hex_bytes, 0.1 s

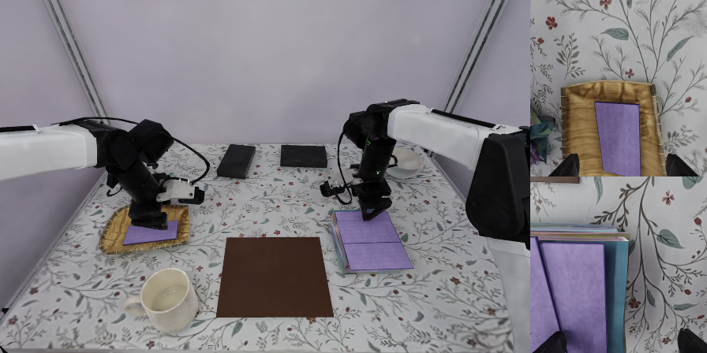R 235 498 482, -1 100 0, -4 0 100, 80. L -242 475 435, 9 97 23, 9 22 -97, 61. Camera 578, -1 64 77, 100 1 0

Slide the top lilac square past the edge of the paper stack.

7F37F07FF8008008001368998357E08518308254DA
